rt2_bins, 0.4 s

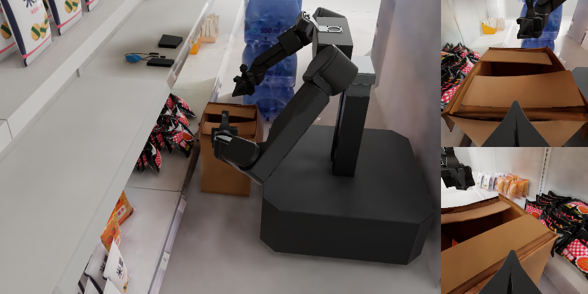R 363 -324 362, 51 83 -21, 85 -53 -1, 0. L 360 -26 365, 6 -98 -20, -100 -5 -1, 0. Camera 155 1563 1371, 12 -82 -56, -99 -14 0

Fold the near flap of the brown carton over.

0 123 106 97 149 114 125 255 126 150 102 96 127 129 255
